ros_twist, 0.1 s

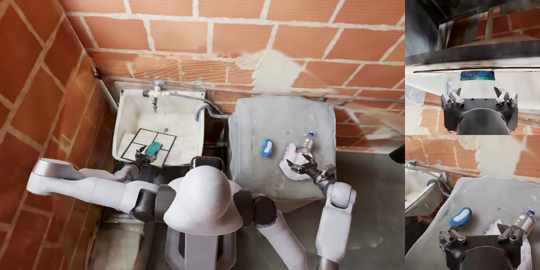R 296 -453 158, 77 30 -56, 36 -93 -1, 90. L 370 314 13, 84 -28 -46, 29 96 -7, 81. Camera -155 10 1220, 46 1 -89, 5 -100 1

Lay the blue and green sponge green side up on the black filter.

right_twist: {linear: {x: 0.000, y: 0.000, z: 0.000}, angular: {x: 0.00, y: 0.00, z: 0.00}}
right_gripper: {position: 0.090}
left_twist: {linear: {x: -0.062, y: 0.030, z: 0.165}, angular: {x: 0.01, y: 0.38, z: -0.19}}
left_gripper: {position: 0.090}
